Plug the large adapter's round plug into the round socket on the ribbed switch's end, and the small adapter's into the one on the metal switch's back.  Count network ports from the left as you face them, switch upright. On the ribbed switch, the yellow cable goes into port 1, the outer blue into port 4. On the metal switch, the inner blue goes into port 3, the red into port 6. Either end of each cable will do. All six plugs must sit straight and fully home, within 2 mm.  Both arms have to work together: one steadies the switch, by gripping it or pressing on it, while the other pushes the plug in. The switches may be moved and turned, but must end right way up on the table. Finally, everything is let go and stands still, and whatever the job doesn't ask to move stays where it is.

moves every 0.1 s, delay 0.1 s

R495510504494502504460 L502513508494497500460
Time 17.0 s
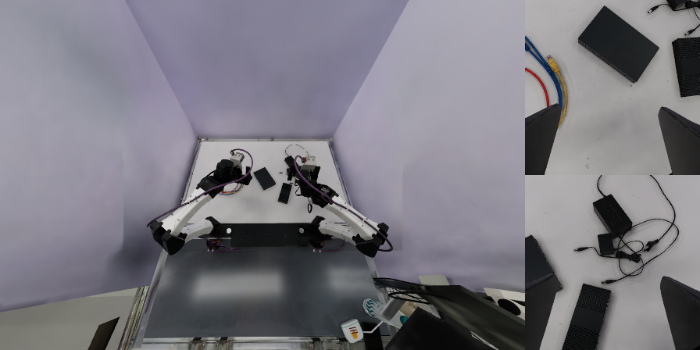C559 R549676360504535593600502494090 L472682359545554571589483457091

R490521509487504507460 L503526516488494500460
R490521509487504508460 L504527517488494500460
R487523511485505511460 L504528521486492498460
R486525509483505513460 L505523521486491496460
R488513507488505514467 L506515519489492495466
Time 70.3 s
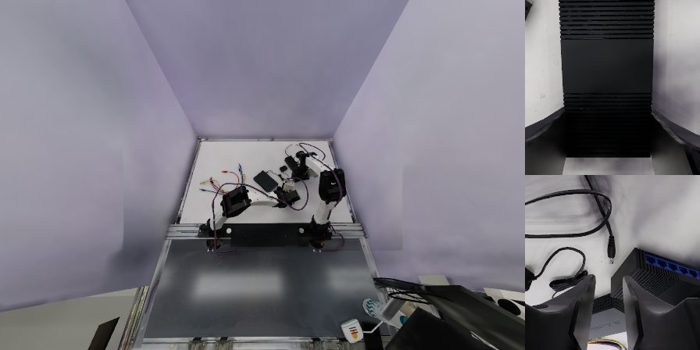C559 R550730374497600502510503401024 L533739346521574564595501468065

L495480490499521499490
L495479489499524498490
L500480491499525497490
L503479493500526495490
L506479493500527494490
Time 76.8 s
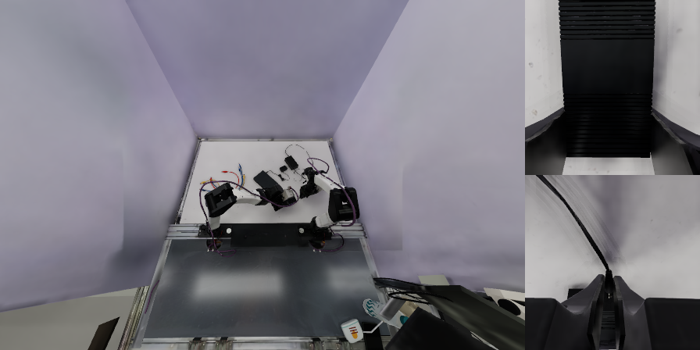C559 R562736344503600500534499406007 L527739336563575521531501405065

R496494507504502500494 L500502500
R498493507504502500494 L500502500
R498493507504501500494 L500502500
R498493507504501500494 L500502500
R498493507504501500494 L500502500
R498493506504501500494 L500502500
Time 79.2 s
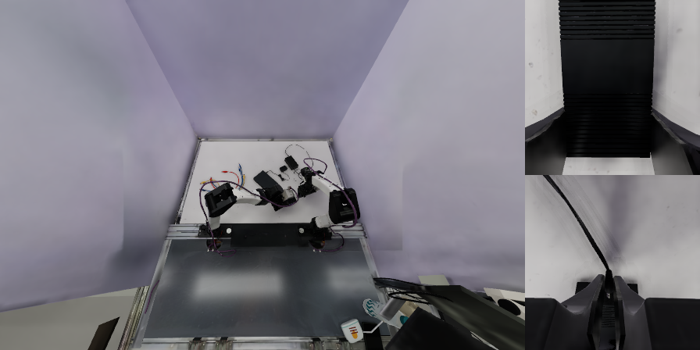C559 R559735346506600506534503406007 L527739336563575521531501405065

R500507495499502498494 L500502500
R501507495 L500502500
R501507495 L500502500
R501507495 L500502500
R501507495 L500502500
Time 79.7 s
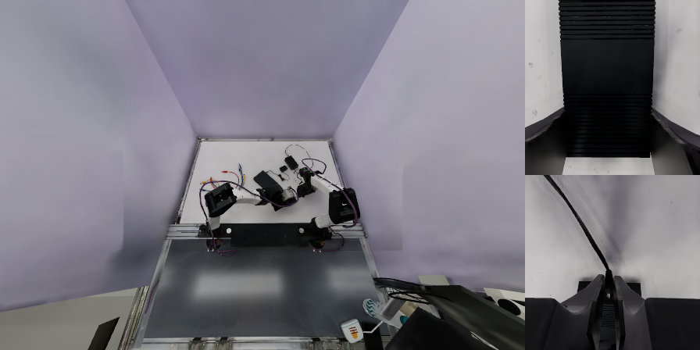C559 R558736346508599506533504406007 L527739336563575521531501405065

R501506495 L500502500
R501505497 L500502500
R501503498 L500502500
L500502500
L500502500
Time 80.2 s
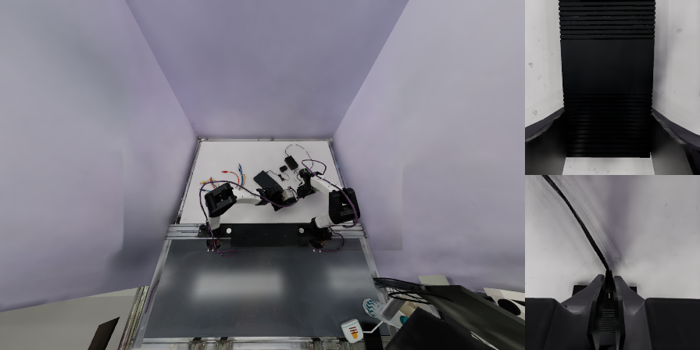C559 R559737345508600506532503405007 L527739336563575521531501405065

L500502500
L500502500
L500502500
R500501500 L500502500
R499501501 L500502500
R498501501 L500502500
R496500501 L500502500
R495499501 L500502500
R495499501 L500502500
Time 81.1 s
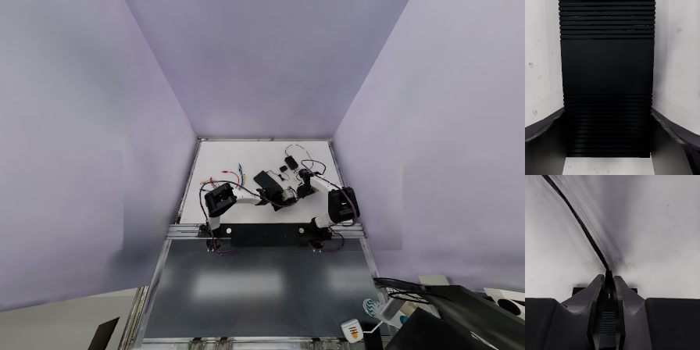C559 R558738345508600505533502406007 L527739336563575521531501405065

R495499501 L500502500
R495499501 L500502500
R494498500 L500502500
R493498500 L500502500
R493498500 L500502500
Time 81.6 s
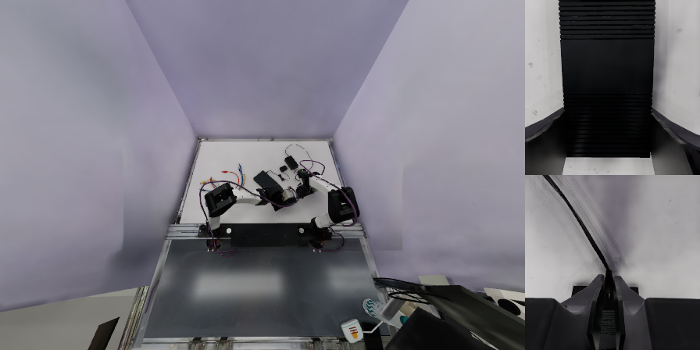C559 R557738345510599506533502406007 L527739336563575521531501405065

R493498499 L500502500
R493498499 L500502500
R493498499 L500502500
R494498499 L500502500
R494498499 L500502500
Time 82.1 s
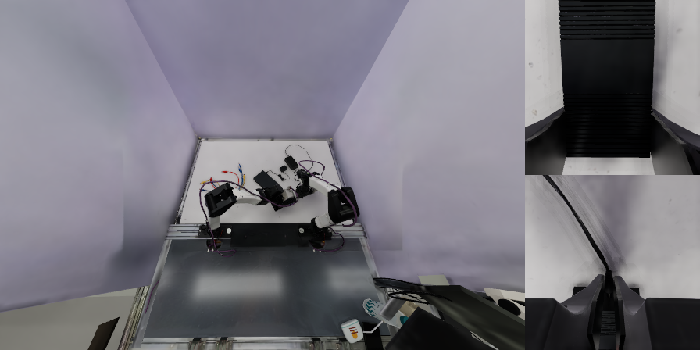C559 R557738345511599506532502405007 L527739336563575521531501405065

R495498499 L500502500
R495498499 L500502500
R495498500 L500502500
R495498500 L500502500
R495498500 L500502500
R495498500 L500502500
R495498500 L500502500
R495498500 L500502500
R495498500 L500502500
R495499500 L500502500
R496499500 L500502500
R496500500 L500502500
R496500499 L500502500
R496500499 L500502500
R496500500 L500502500
R496500500 L500502500
R496500500 L500502500
R496500500 L500502500
R496500499 L500502500
R497499500 L500502500
R497499500 L500502500
R497499499 L500502500
R497498499 L500502500
R497498499 L500502500
R497497499 L500502500
R497497499 L500502500
R497498499 L500502500
R497498499 L500502500
R497498499 L500502500
R497498499 L500502500
R497498499 L500502500
R497498499 L500502500
R497498499 L500502500
R497498499 L500502500
R497498499 L500502500
R497498499 L500502500
R497498499 L500502500
R497498499 L500502500
R497497499 L500502500
R498497499 L500502500
R498497498 L500502500
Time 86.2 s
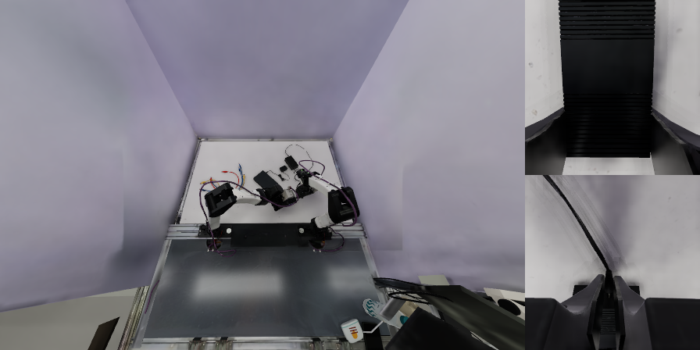C559 R557737345511599506532502405007 L527739336563575521530501405065

R500497499 L500502500
R502497499 L500502500
R502498499 L500502500
R502498499 L500502500
R502498499 L500502500
R502497499 L500502500
R502498499 L500502500
R502498499 L500502500
R502498499 L500502500
R502499499 L500502500
